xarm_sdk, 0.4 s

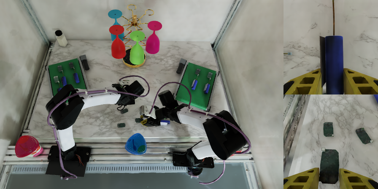R 177 -45 63, -6 80 -60, 99 11 4, 23. L 303 59 50, 48 9 -87, 13 -99 -3, 22. Camera -175 -30 946, 49 0 -87, 4 -100 3
right.set_servo_cartesian([176.8, -45.1, 63.3, 176.5, -53.1, 98.9])
right.set_gripper_position(215)
left.set_servo_cartesian([303.0, 59.1, 50.0, -178.2, -29.5, 6.8])
left.set_gripper_position(205)

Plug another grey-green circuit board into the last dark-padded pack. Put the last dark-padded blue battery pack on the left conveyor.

right.set_servo_cartesian([188.9, -42.7, 71.6, 180.8, -50.5, 90.6])
right.set_gripper_position(0)
left.set_servo_cartesian([302.2, 67.8, 75.2, -179.6, -29.4, -6.3])
left.set_gripper_position(0)
